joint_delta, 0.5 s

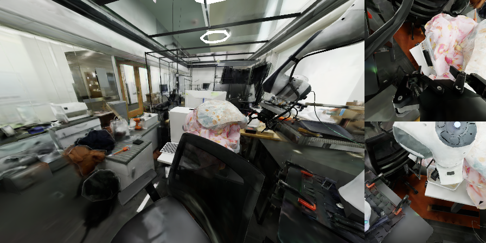R joints -13 -3 -13 -155 57 159 9, 403 -175 401, 36 18 -92, 93 -2 36, 89. Camera 271 609 684, 69 -64 -35, -68 -74 1

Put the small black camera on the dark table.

R331792437726787251408501
